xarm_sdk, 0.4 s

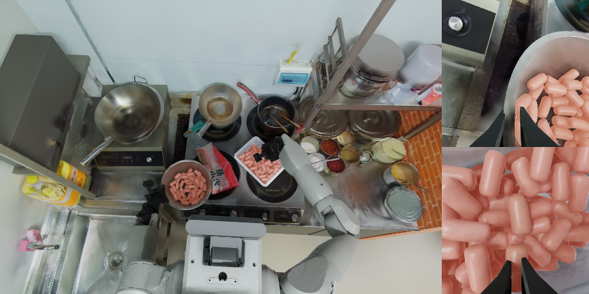R 609 -212 75, 0 21 -98, 86 50 11, 8. L 404 310 96, 80 -8 -60, 17 -92 35, 13. Camera 76 18 1408, 40 1 -92, 6 -100 2
right.set_servo_cartesian([609.1, -211.9, 74.9, 173.7, -10.7, 121.1])
right.set_gripper_position(77)
left.set_servo_cartesian([404.4, 310.5, 96.4, 150.0, -46.0, 33.2])
left.set_gripper_position(125)

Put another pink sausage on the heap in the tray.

right.set_servo_cartesian([608.4, -212.3, 73.7, 173.8, -10.7, 121.3])
right.set_gripper_position(234)
left.set_servo_cartesian([404.1, 310.2, 96.4, 150.1, -46.0, 33.1])
left.set_gripper_position(78)
